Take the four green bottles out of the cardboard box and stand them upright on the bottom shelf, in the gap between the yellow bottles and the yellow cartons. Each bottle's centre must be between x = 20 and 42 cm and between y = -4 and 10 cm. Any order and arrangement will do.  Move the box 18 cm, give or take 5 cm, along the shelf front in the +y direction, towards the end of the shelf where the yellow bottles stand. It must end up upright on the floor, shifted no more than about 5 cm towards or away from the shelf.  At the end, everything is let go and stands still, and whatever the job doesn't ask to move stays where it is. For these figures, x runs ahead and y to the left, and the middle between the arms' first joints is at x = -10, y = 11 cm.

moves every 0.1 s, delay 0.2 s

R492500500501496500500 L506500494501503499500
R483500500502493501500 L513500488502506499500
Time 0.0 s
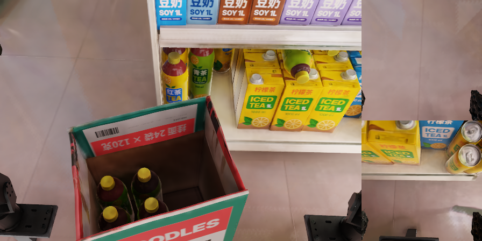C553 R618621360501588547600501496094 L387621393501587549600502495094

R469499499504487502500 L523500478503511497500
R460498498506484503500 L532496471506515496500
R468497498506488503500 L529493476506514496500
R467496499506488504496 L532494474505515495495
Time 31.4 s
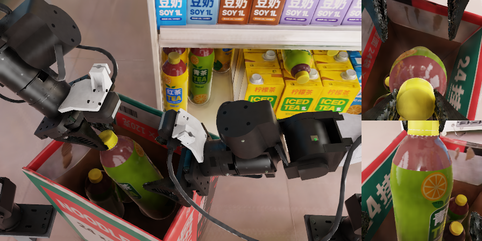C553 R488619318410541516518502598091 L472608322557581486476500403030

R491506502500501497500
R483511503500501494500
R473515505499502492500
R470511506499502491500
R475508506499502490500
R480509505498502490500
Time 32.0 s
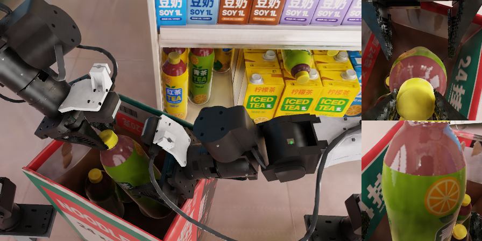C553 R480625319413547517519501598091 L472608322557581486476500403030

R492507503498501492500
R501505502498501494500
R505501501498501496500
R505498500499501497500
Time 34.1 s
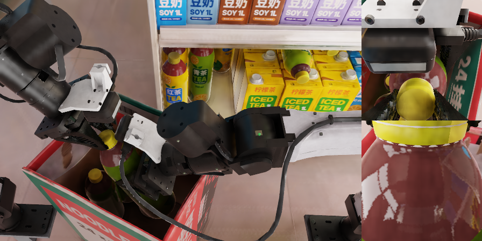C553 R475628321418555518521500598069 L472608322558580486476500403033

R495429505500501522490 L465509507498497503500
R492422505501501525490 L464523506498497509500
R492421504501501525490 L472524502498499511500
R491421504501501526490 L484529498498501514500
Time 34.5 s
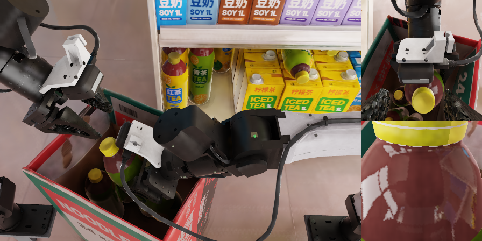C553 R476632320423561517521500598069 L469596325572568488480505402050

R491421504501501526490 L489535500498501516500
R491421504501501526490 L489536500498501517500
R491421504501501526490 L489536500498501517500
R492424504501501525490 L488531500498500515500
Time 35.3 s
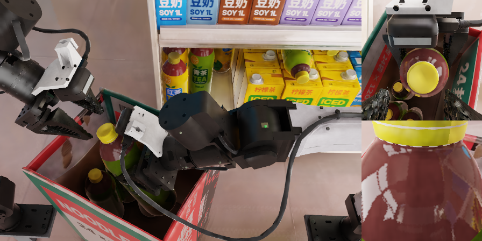C553 R475618321416551518522502598069 L466602327569572489482502402050

R506449511501506511490 L471495493498501496500
R506459510500506508490 L478503497497500500500
R508456510499507508490 L485505496497501502500
R509454511498508508490 L489504493498502502500
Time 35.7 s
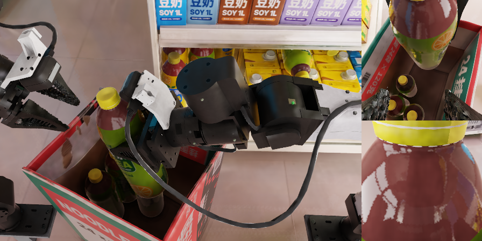C553 R477602324412542521524503597069 L458599329575566492485504401050

R508459510498507507490 L490505492498502503500
R509461513499508507490 L490506493498501503500
R509468515499510505490 L490505493498501503500
R508476516499510503490 L490505494498501503500
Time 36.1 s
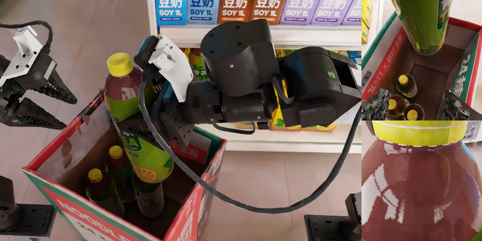C553 R483586325410536524528506596069 L457599329575565490484504401050

R510479520500510503490 L491504494498501503500
R509483524502510503490 L493503496
R511487527503511502490 L496502498
R507491521503509502490 L498500499
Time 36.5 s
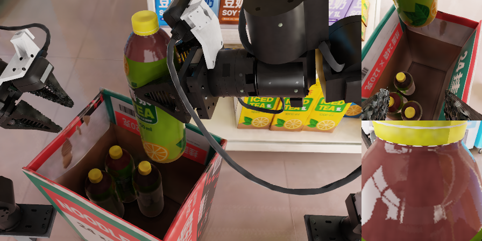C553 R491575329411533531535507593069 L455600328573567489483502401050

R512488523504508503490
R518485526506508505490 L500498501
R527480531508509506490 L501498501
R522481525508507506490 L501497501
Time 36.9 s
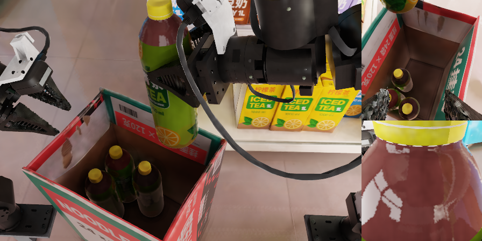C553 R495575336414535538542505590069 L455600327572568488483501401050

R521487526509507505490 L501498501
R517499527509506503490 L501497501
R515509532510507501490 L501498501
R505505526509505502490 L501498500
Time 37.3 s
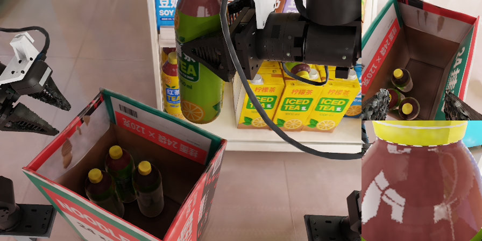C553 R509571344417531546549501587069 L455600327572568488483501401050

R502502523509504506490 L503503502502500500500
R503503522509503508490 L505508503
R509509526509504508490 L506512504504501501500
R504502521508503508490 L506511504504500501500
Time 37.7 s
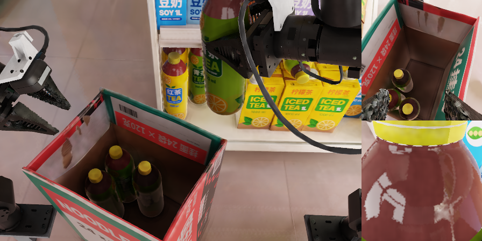C553 R517577351422533553555495583069 L455600327573568488483501401050

R500504518508503509490 L509513506506500501500
R497508515508503510490 L511516508508501501500
R500518518508504510490 L512521510509501502500
R497513517507503508490 L511516510508500501500
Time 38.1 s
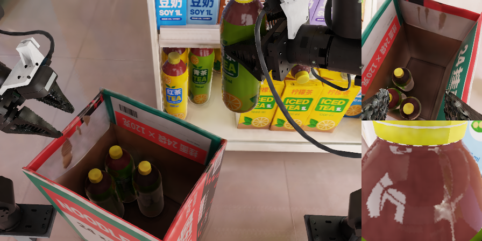C553 R525584356426532559560493580069 L456604328571570489482503402050

R496513517507504509490 L512516510509500501500
R495512516507504510490 L513519511511501501500
R498519516507505511490 L514524512512501502500
R497513514506504510490 L512519511510501502500
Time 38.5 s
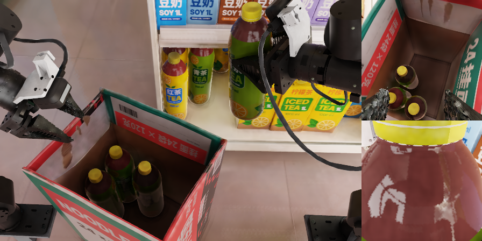C553 R530595360429532563564492576069 L458610329569572491480507402050

R496514515506505510490 L513519511510501501494
R495515516506506511490 L515521512511501501494
R498522517506508511490 L517529512512502503500
R498515516506508510490 L514522511510501502500
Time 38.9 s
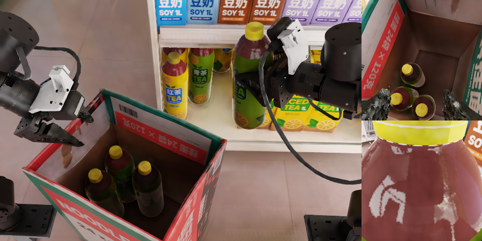C553 R533605361431532565567492574069 L461616331566575495477513404045

R497517516505509510490 L514521512511501502500
R497517516506510512490 L516523513511501502500
R499523516505511513490 L517530513511501504500
R498516514505510511490 L515525511509500504500
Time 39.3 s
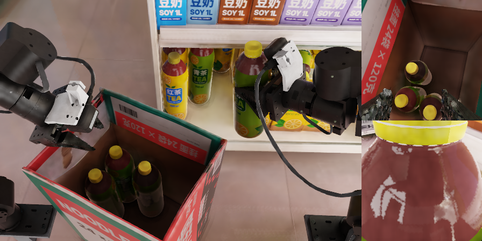C553 R535616363435533568570491571069 L464622332564577498475519405045

R495517513505511511490 L515525511509500504500
R493517513505512512490 L516527512509501504500
R493525513505513513490 L516532513510501505500
R493521511504511511490 L514527511508501504500
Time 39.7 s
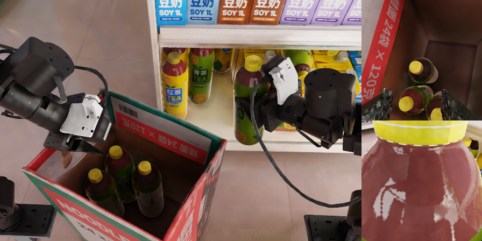C553 R537627366442531575577492563069 L467630335561579502472525407045

R490526512504512509490 L514527510508501504500
R486528513504514509490 L515527510508501504500
R484535513504516510490 L516534511509501506500
R489527511503513509490 L512528509507500505500
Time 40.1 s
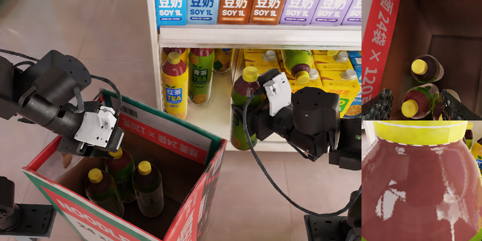C553 R536637368448530580582493556069 L470637337558581505469528409045

R490527513503515509490 L512530510507500506500
R489525515504518510490 L513532510507500506500
R489521514504517510490 L512531509506500507500
R493519519504516508490 L511534508505500508500
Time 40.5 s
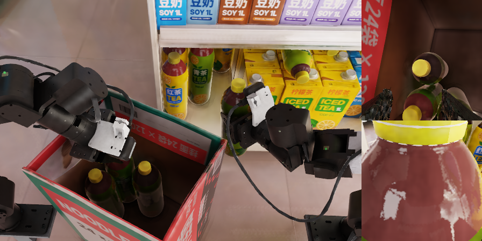C553 R532646370455530584587494549069 L473644338554584508466530411045

R499511527504516508490 L510532508505501507500
R501505535505518508490 L509532507504501507500
R501503540505519507490 L507531506504500507500
R502497531506516507490 L505522505504500505500
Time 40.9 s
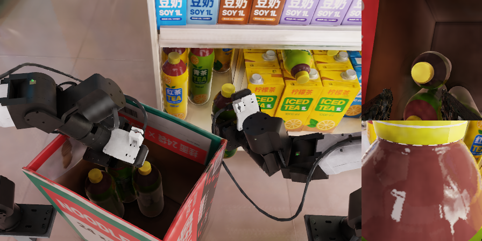C553 R528655375463530588591494540069 L476652340549587509463529412045

R502495527506514507490 L502515504504499504500
R502495524505513507490 L501511503503500503500
R502498526504513505490 L500511502503500503500
R504500522504512504490 L500511502503500503500
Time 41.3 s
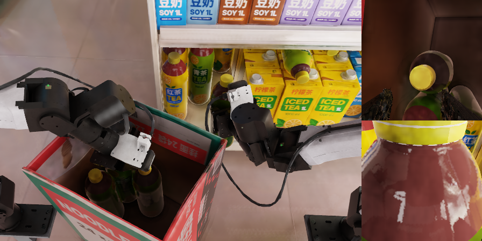C553 R528655384473528592596496529069 L478656341546588509462529412045

R504504517504510503490 L500510502503499503500
R504507514504509503490 L499510501502499503500
R503508514503508503490 L498507501
R504507513503508503490 L499503501
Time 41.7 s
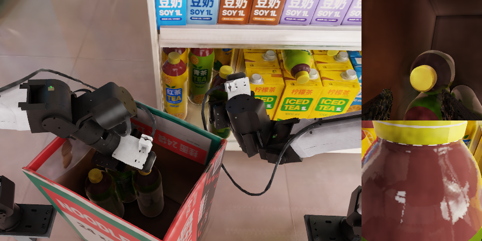C553 R528655389478527594597497524069 L478657341544589511461530413045

R504506510504507503490
R503508507504506503490
R502511505504506503490
R503510505504506503490
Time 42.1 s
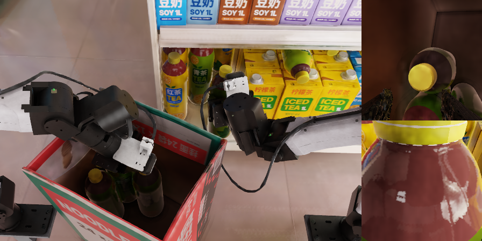C553 R528656391480527594597497522069 L478658341544589512461531413045

R504509504503506502490
R506507503503506502490
R506506503503506502490
R506506503503506502490
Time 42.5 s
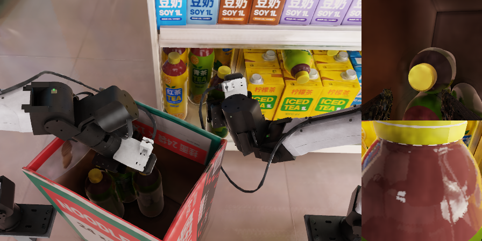C553 R528657392479527594597497522069 L478658341544589512461531413045

R506506503504506502490
R505505503503505502490
R504504501503503502490
R504503499
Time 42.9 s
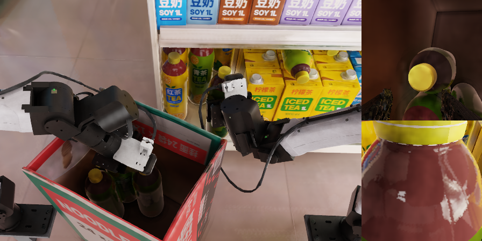C553 R528658393483525595598498519069 L478658341544589512461531413045

R503504498
R502505498
R500504499
R499503499
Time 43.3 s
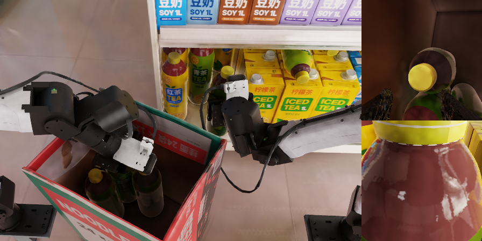C553 R529658393484523596599500516069 L478658341544589512462531413045

R499503499
R500503499
R500503499
R500503499
R499503499
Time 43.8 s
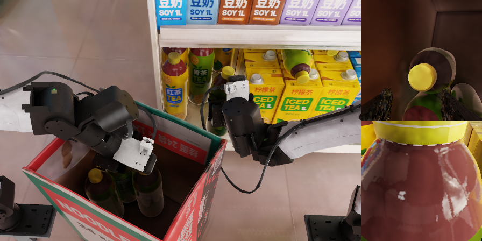C553 R529658393484522596599500516069 L478658341544589512462531413045

R500503499
R500503499
R500503499
R499503499
R499502499499499498514
R500501499499500498508
R500501500499500498507
R502507499497500495500
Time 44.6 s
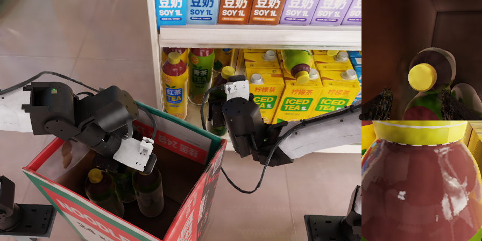C553 R529657393484521596599501516074 L478658341544589512462531413045

R502511499496500493500
R502513498495499492500
R503513498495499492500
R503514498495499492500
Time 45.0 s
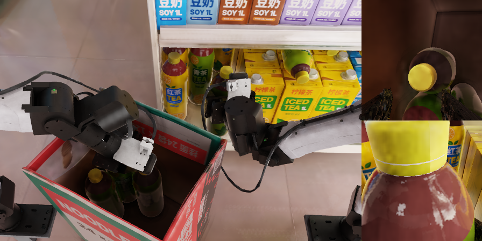C553 R529654393483518597599505516077 L478658341544589512462531413045

R503516497495499491500
R502517497495499491500
R502516497495499492500
R502514498496499493500
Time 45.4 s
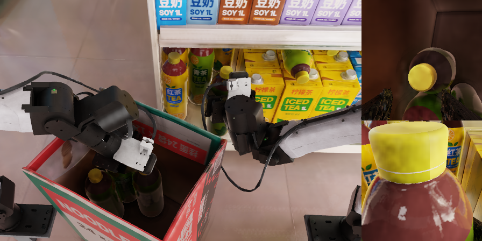C553 R529654393484519597599504516077 L478658341544589512462530413045

R502511499497499495500
R500507499498499497500
R499504499
R499503499
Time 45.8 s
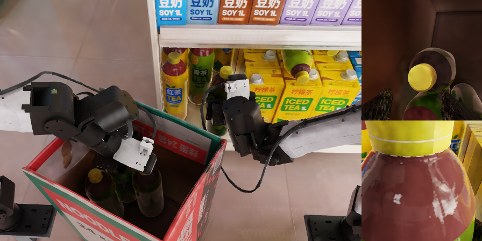C553 R529657393484522596599500516077 L478658341544589512462530413045

hold
hold
R500499500 L501505500500500502500
L503511501499500503500
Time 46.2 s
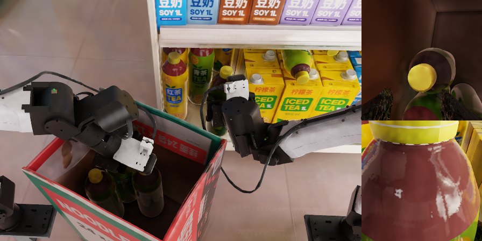C553 R529658393484523596599499517077 L478658341544589512462530413045

R502501491 L505515502499500505500
R504504481500498500500 L506516502498500505500
R508516473499496500500 L507514503499500504500
R512529470499496499500 L507511503499500503500
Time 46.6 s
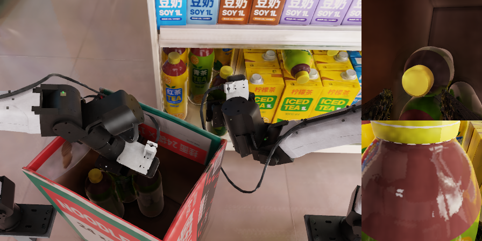C553 R529657391482523596598499518077 L479663341538592510460527412045

R512527479 L506507503
R508528486500499503500 L506505503500500501500
R506532490500499505500 L507505503500500501500
R506539491499499503500 L507506504499500501500
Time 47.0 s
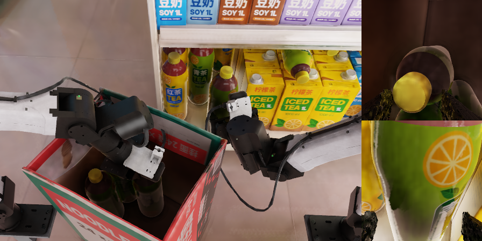C553 R531665383478526594597496524077 L479667341534594509458523412045

R505545492 L505504503
R501542493499499504500 L504500503
R500534495500499505500 L504498502
R501529495500499506480 L503498503
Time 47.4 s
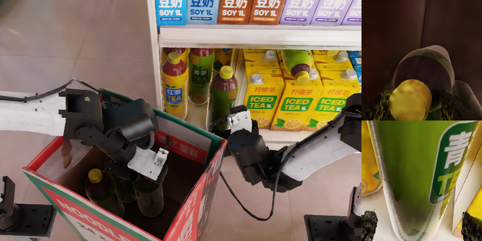C553 R532679381477529593597494525077 L480669341531595508458521412045

R501524496500499507480 L503499503
R501517496500500506478 L502499503
R502510496500500504488 L503499502
R502503497501500504493 L503499502
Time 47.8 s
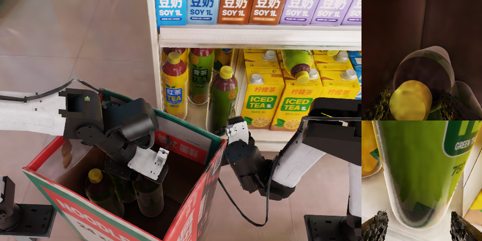C553 R532687381476530592596495526055 L480669341532595508458521412045

R503504497501500503500 L502499502
R504505497 L502499502
R505507497 L501499501
R505506497 L500499501501500500473
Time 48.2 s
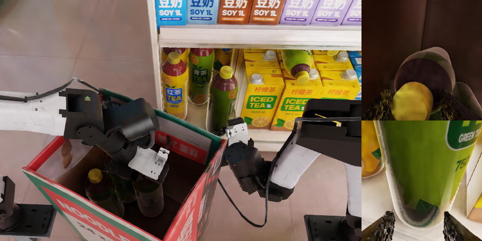C553 R531687380475528593596498527046 L481669341532594508458522412045

R503503498 L500500501501500500473
L499501502501500501482
L499502507504499501485
L499502508505498501485
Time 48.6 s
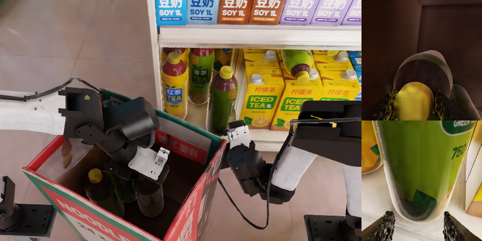C553 R532688380474528593596499527046 L481668339533594503457518412034

R502501500 L499502508505498501486
R499501505499503499500 L499502508505498501490
R497501511499505499500 L499502508505498501490
R497501517500508499500 L499502508505498501490
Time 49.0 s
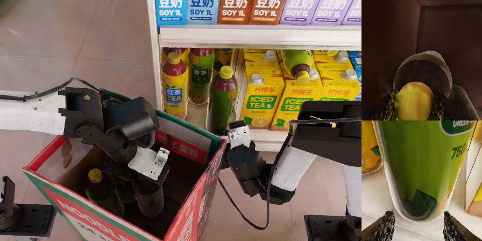C553 R532688380474528593596500527046 L481668339533594503457518412034

R499501522500511498500 L499502508505498501490
R506503527499515497500 L499500506503498501490
R511503530499517496500 L498497505501499502490
R512503532499518497500 L498494504499499503490
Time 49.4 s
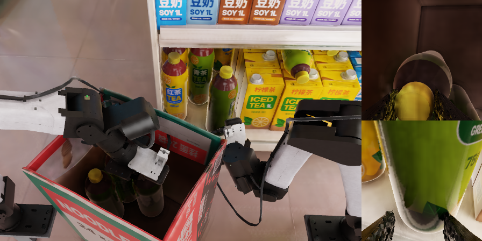C553 R529688383479527594598502521046 L481668339533594503457518412034

R513502531499518496500 L497490502497499504490
R514503532499519496500 L496486500495499504490
R517503533499520495500 L495481497493499503490
R518503535499521495500 L495473494490499503469
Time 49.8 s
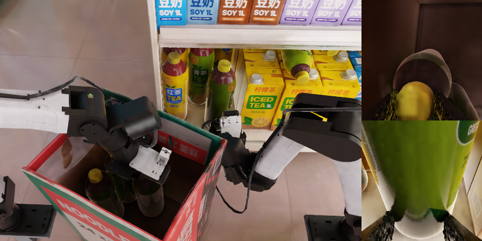C553 R529688390489527596599503510046 L481668339530595503456516412032

R519504535499521494500 L495466489487499502469
R518504537498520494500 L494456484485500501469
R517504539498518493500 L496450478484501498490
R517504539498515493500 L495446476484500495490
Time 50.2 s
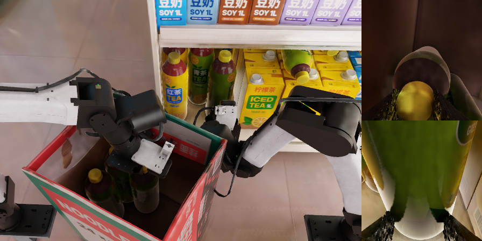C553 R530688399503527596600505495046 L480666342522598502458511410031

R517505538498512493500 L494446475485500494490
R516505531498509493500 L493446472485500492490
R513504526497507494500 L493444469485499491490
R511504518497505493500 L492442467485498489490
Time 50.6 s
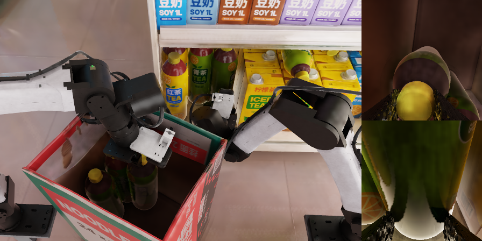C553 R532688411515527595598505483046 L480655341521598499458508410031

R510504512497503493500 L492438466485498487490
R510504509497503493500 L491435464485498484490
R510504508497503493500 L490432463485498482490
R510504508497503493500 L489429460485498481490
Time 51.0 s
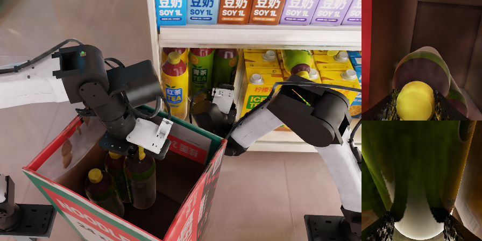C553 R532688413517527595598505481046 L479648340523597498462507408031

R510504508497503493500 L491439462486500483490
R510504507497502494500 L491440461486500482490
R506501490499500494500 L490441461485500482490
R502497473502498495500 L489435460485500480490
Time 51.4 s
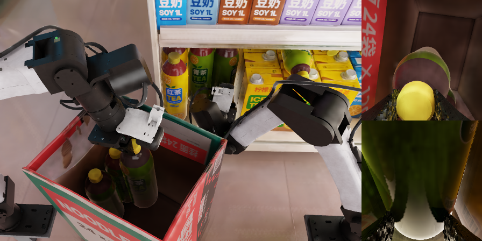C553 R533688414519528594598503480046 L478638338530595497466508406031

R501497472502498496500 L491440463486501481490
R500493478503499498500 L493447466487502482490
R493476476506494503500 L494450466487502482490
R492467466508490504500 L493449465486502482490
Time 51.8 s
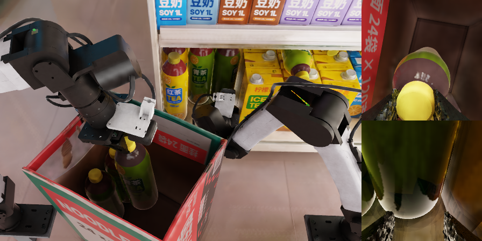C553 R536692410520529594598495480046 L476631335535594496470507405031

R491459456509486505500 L493443464486502480490
R485448458510483509500 L493439463487502478490
R484442462511482511500 L493438463487502477490
R483444467510482511500 L493441464487502478490
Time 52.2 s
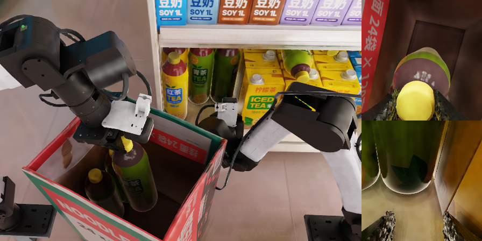C553 R537690401514527595599489489045 L475629333536593496472506404031

R481446467507480511500 L493444466487502479490
R480446466505478510500 L493446467487503480490
R481449466504478510500 L493448468487503480490
R483448467503476509506 L494448469487504479490
